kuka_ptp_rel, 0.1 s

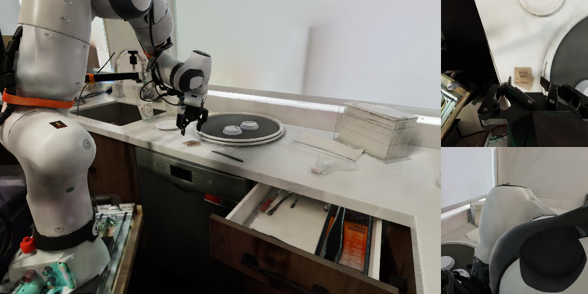R joints 45 19 15 -118 16 142 103, 277 559 56, -16 24 -96, 83 56 0, 78. Camera 287 -493 432, 11 91 -39, 99 -12 0

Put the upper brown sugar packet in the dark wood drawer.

PTP_REL {A1 0.09, A2 0.23, A3 -0.07, A4 0.16, A5 -0.02, A6 0.08, A7 0.13}
GRIP(77.8)
